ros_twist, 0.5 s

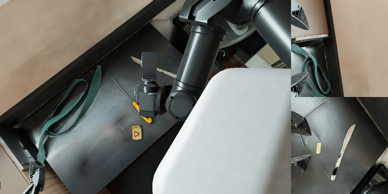R 337 -107 58, 28 -26 -92, -68 -73 0, 45. L 373 350 223, 78 -18 -60, -23 -97 0, 92. Camera 166 58 877, 18 -16 -97, -66 -75 0

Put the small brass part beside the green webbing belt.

right_twist: {linear: {x: 0.003, y: -0.019, z: 0.001}, angular: {x: -0.04, y: -0.05, z: -0.21}}
right_gripper: {position: 0.048}
left_twist: {linear: {x: 0.000, y: 0.000, z: 0.000}, angular: {x: 0.00, y: 0.00, z: 0.00}}
left_gripper: {position: 0.092}
